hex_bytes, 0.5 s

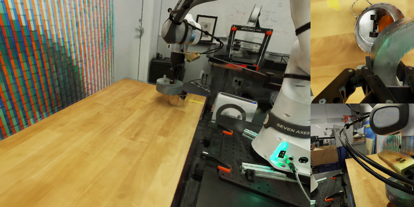R 135 323 957, 0 100 -1, -48 -1 -88, 36. Camera 435, 5 43 90, 99 -10 0

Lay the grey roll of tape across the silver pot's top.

87F74D803800800800FFF
